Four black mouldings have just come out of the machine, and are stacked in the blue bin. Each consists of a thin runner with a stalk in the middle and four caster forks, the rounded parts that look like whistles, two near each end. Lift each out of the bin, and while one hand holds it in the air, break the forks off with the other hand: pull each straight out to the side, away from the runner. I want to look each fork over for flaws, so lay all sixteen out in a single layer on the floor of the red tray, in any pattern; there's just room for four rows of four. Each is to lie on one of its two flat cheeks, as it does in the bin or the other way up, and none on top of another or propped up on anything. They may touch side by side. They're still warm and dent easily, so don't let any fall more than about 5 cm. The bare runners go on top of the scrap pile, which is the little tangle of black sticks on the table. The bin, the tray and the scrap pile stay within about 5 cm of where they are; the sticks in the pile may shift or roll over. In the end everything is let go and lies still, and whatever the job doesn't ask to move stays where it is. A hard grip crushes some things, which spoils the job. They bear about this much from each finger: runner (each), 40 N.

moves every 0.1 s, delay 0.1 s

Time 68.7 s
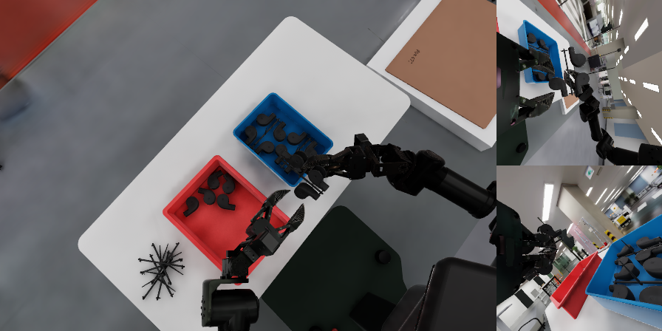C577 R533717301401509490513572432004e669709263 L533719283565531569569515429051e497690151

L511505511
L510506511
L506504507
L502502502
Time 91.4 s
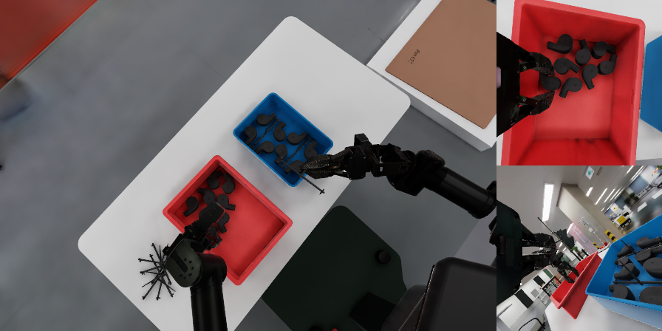C577 R533717301401509490513572432004e669709263 L464770258514598516580499440045e490680175

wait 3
L501491500
L501482500
R492503501505502499497 L499474502
R484506501511503498497e488508494 L498471503
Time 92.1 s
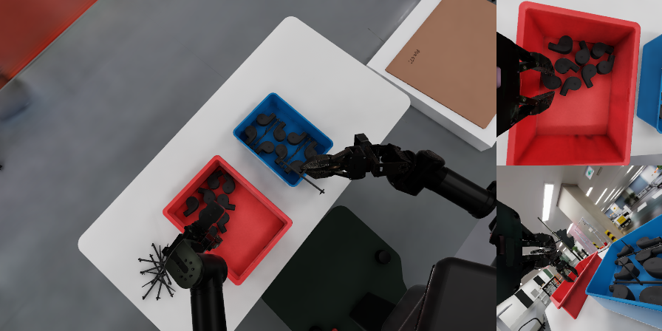C577 R532719302401511492514574434004e668709263 L465764258514598516580498440045e489677174

R476504499516504498497e482511493 L501460506
R471504500519505497497 L505451509
R469503499520505497497 L512443514503497499500
R469502499520505498497 L517441516505492496500
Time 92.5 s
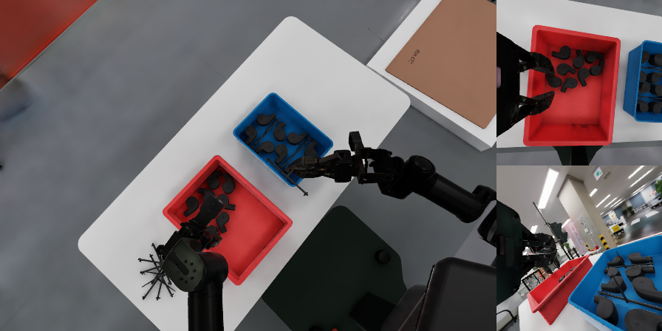C577 R522723303402518504515589456004e662713261 L467747260515598516582497442045e487673173

R469503498520504498497 L520459516509485492500
R469504497520504497497 L522477514512479490500
R469505498519505497497 L525490508511477487500
R469505497519505497497e480505506 L527490510511477486500
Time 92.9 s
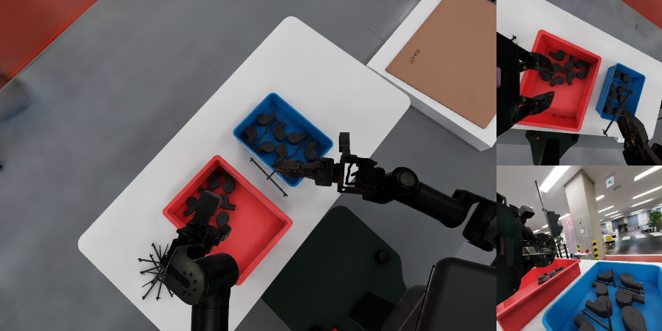C577 R510726304404520518517597485004e653716261 L476735266520591535594492467045e489677171

R475504496514503498497e485503510 L526490511512477487500e524546496
R481503494511501498497 L527490511512477487500e532552500
R491502498506501499497 L527491510512477486500
R496499496 L526490509513477486500
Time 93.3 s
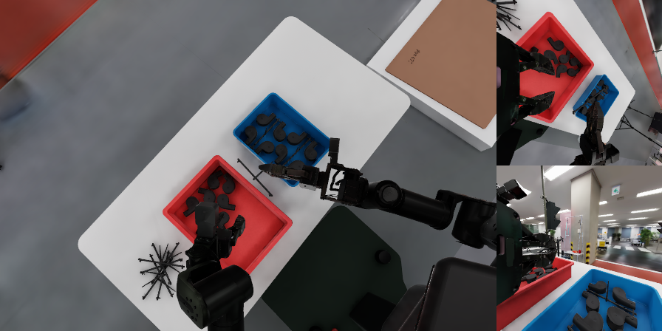C577 R503727303405519525520598500004e648718262 L487732270522581555597478494045e497691169

Re503498510 L523485509514471485500e527532482
Re503497512 L528483509515467482500e548549487
R499500498 L532481510517463479500e566559490
R499499498 L532480508518461478500e578561484
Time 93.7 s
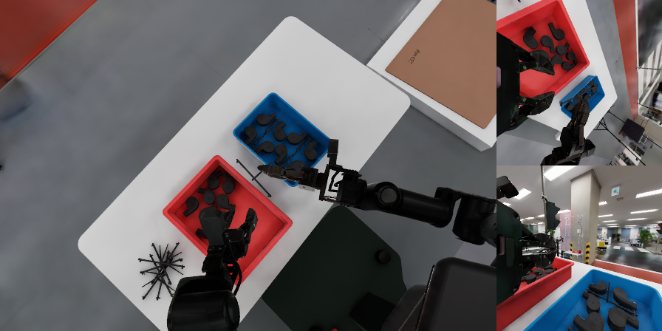C577 R503727303405519525520598500004e648717264 L494729276516570569593467513045e507701165

L528483503516462478500e579554478
L523490498513466479500e574542474
L516503502507479486500e547523481
Re502497509 L511510510503492494500
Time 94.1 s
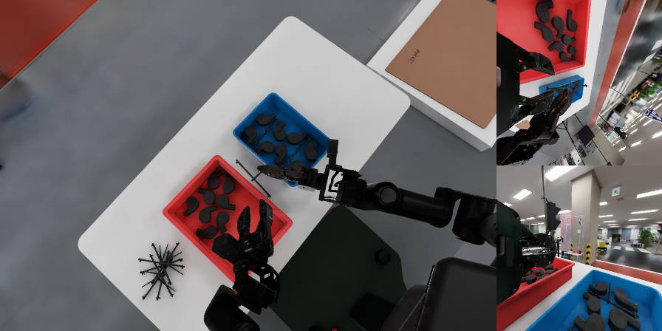C577 R503727303405519525519598500004e648717265 L502725278499555584572443539045e527715160

Re502498508 L505505509501498498500
L505501503
hold
hold
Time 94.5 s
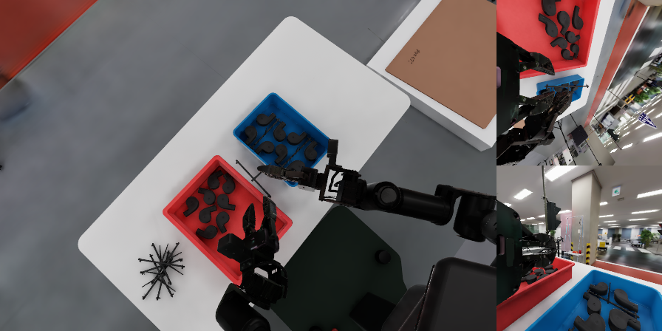C577 R503727303405519525519598500004e649717266 L504726280498554584571441540045e531717160

hold
L503503511500500500477
L505505520500501501477
L506506523501501500483e492497508
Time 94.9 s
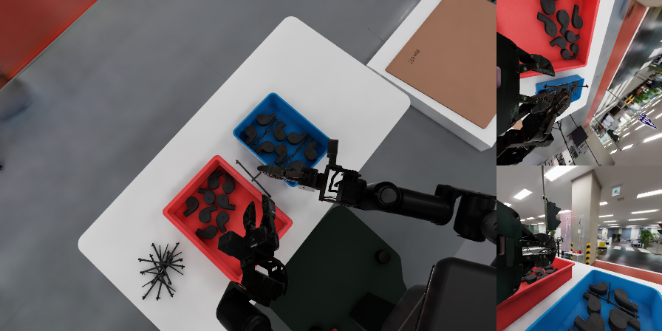C577 R503727303405519525520598500004e649717266 L504728284498554584571442539028e530716161

L503507521500501500494e489496504
L502511516
L501509515
L501505509
